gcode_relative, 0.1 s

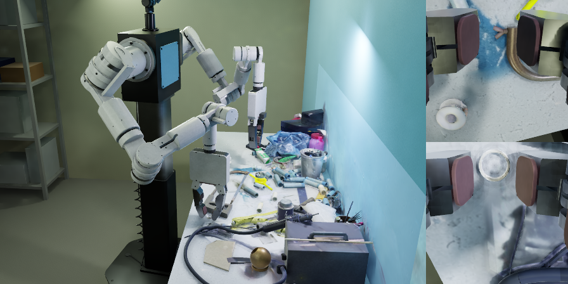R 340 -276 11, 0 0 -100, 99 -15 0, 43. L 439 206 156, 0 0 -100, -20 -98 0, 38. Base. Camera 754 -1731 884, -25 91 -34, 96 27 0

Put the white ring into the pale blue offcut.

T1 G91 G1 X0.4 Y0.1 Z-0.1 A0.0 B0.0 C0.0 S35.1
T2 G91 G1 X0.0 Y0.0 Z0.0 A0.0 B0.0 C0.0 S38.0
